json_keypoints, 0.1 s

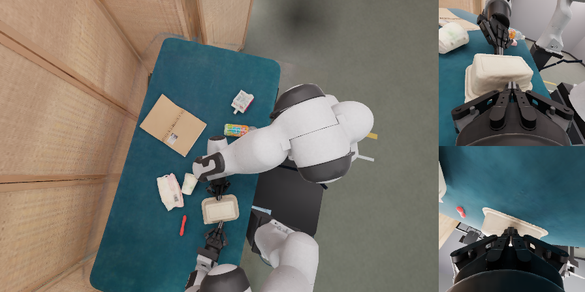R 299 133 41, -26 76 -59, -78 -53 -34, 1. L 246 258 39, -8 -89 -44, -95 -6 30, 1. Camera 338 14 1021, 4 -13 -99, -95 -31 0
{"right": {"points": [330.6, 42.1, 112.2, 307.1, 139.0, 44.6, 290.6, 127.7, 37.5]}, "left": {"points": [256.1, 364.9, 92.8, 236.3, 257.2, 42.6, 256.5, 258.5, 36.3]}}

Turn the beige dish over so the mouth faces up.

{"right": {"points": [325.5, 53.5, 119.4, 301.6, 149.1, 50.2, 286.0, 138.2, 43.4]}, "left": {"points": [263.2, 353.8, 98.7, 242.4, 247.7, 45.8, 261.8, 248.9, 39.6]}}
